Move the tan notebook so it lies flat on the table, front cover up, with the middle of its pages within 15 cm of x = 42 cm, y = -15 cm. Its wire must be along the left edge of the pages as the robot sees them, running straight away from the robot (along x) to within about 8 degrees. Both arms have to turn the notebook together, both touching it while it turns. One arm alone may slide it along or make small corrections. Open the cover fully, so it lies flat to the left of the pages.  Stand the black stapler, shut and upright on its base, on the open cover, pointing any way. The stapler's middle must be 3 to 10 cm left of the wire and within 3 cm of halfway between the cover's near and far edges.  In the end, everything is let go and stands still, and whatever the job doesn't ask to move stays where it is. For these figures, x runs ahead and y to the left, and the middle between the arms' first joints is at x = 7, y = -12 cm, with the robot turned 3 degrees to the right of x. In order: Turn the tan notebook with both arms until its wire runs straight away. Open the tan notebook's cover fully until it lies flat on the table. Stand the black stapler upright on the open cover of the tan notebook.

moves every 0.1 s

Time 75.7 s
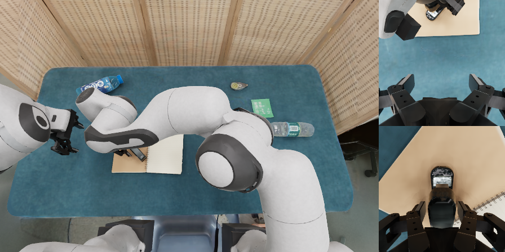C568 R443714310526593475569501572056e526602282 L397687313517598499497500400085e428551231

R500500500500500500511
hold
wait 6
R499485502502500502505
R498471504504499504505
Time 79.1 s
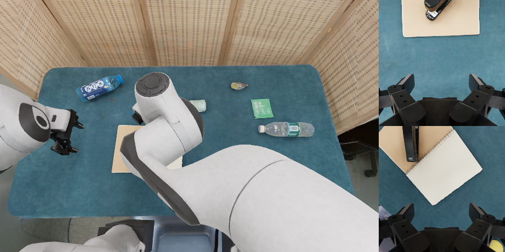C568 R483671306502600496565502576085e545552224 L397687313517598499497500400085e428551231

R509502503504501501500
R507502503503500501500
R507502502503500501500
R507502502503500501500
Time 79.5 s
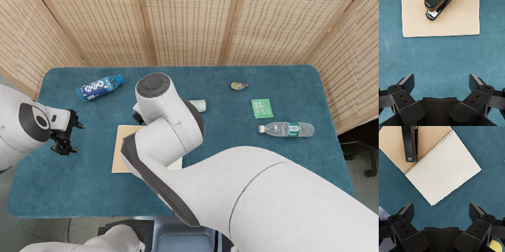C568 R483671306501600496565502576085e545552223 L397687313517598499497500400085e428551231

R507502502
R506501501
R504500500
hold
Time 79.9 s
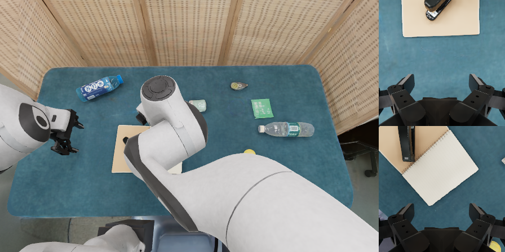C568 R485672306501600499565500576085e544552221 L397687313517598499497500400085e428551231

hold
hold
hold
hold
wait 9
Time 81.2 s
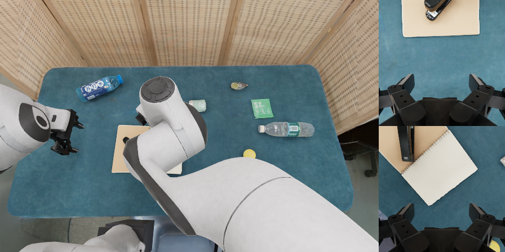C568 R485671306501600499565500576085e544552220 L397687313517598499497500400085e428551231

hold
hold
hold
R499499502
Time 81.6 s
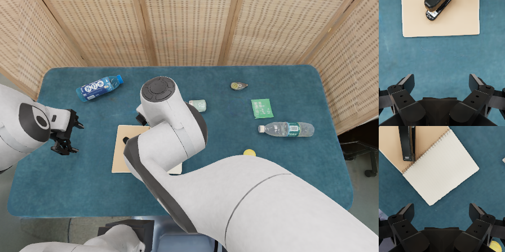C568 R485672306501600498565501576085e544552221 L397687313517598499497500400085e428551231

R499498502
R499498502
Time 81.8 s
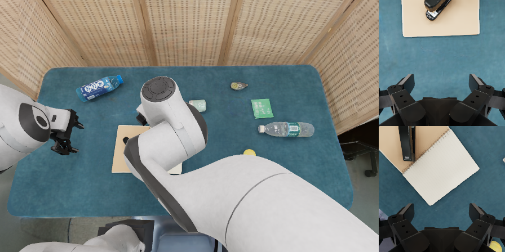C568 R485672306501600498565501576085e544552221 L397687313517598499497500400085e428551231

done
